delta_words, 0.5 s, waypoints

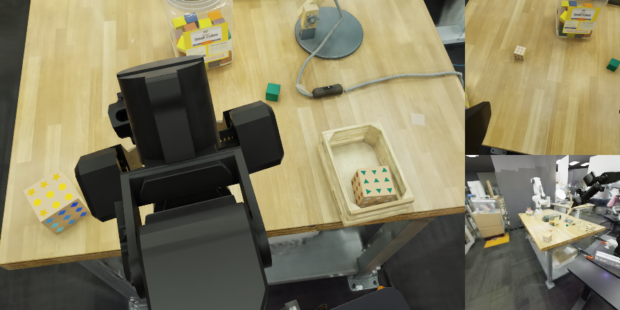R -70 418 237, -20 69 70, 95 -4 31, 86. Camera 743, -2 89 46, 100 3 0

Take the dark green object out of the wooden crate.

R right 174 down 117 away 75 tipnear 14 cw 8 tipright 5 open 1
